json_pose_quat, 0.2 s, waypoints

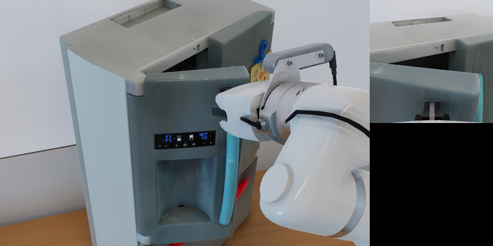R 450 -174 549, 90 11 -42, 13 -99 1, 0. Camera -118 62 952, 77 -23 -59, -28 -96 0
{"arm": {"position": [0.450, -0.174, 0.549], "rotation": [0.031, -0.841, -0.056, -0.537], "gripper": 0.000}}

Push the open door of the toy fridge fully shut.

{"arm": {"position": [0.474, -0.184, 0.550], "rotation": [0.042, -0.841, -0.065, -0.536]}}
